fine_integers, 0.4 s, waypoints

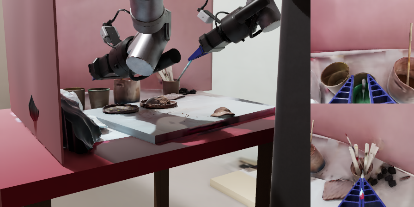R 461 -149 143, 85 24 -47, 28 -96 1, 3. L 513 174 99, 95 -6 -29, -6 -100 -1, 26. Camera -396 696 215, 76 -62 -18, -63 -78 0
46078,-14902,14320,-25575,-3653,-15328,348,51272,17405,9948,25036,-870,18494,2586

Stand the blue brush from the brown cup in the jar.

40921,-16065,21354,-25538,-3694,-15286,0,43099,20004,14701,26264,-776,16697,2650
